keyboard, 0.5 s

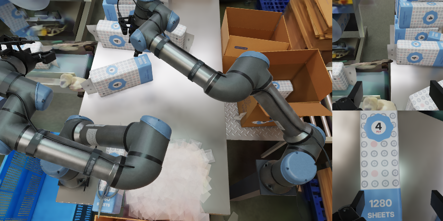R -175 876 777, -33 94 -10, -34 -2 94, 88. L -483 667 591, 4 52 85, 100 1 -5, 88. Camera 1415, -1 90 44, 100 1 0

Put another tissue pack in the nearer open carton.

R> a47 f11 s40 k1 q1 j1
